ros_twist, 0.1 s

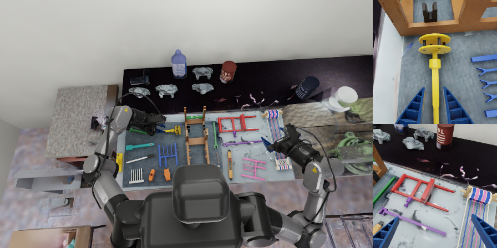R 339 -413 192, 74 31 -60, 39 -92 1, 101. L 457 123 46, -2 -66 -75, -100 4 -1, 25. Camera 21 -1 1133, 39 -1 -92, -6 -100 -2

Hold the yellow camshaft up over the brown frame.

right_twist: {linear: {x: 0.000, y: 0.000, z: 0.000}, angular: {x: 0.00, y: 0.00, z: 0.00}}
right_gripper: {position: 0.101}
left_twist: {linear: {x: -0.001, y: -0.043, z: -0.048}, angular: {x: 0.05, y: -0.01, z: -0.02}}
left_gripper: {position: 0.024}
